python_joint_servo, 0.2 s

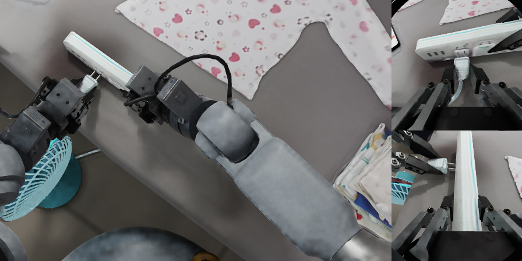R joints -13 86 -64 74 40 -25 -14, 331 323 19, 1 74 -67, 100 -1 0, 32. L joints 123 -23 -26 -120 -47 -5 -36, 284 383 28, 75 7 -66, -7 -98 -18, 26. Camera 163 46 1149, 15 11 -98, 58 -81 0
right.servo_j([-0.233, 1.509, -1.117, 1.287, 0.693, -0.429, -0.242])
right.gripper.move(0.032)
left.servo_j([2.143, -0.393, -0.447, -2.089, -0.812, -0.089, -0.620])
left.gripper.move(0.026)

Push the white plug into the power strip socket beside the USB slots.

right.servo_j([-0.233, 1.509, -1.118, 1.287, 0.694, -0.428, -0.243])
right.gripper.move(0.000)
left.servo_j([2.113, -0.400, -0.431, -2.079, -0.814, -0.078, -0.612])
left.gripper.move(0.000)
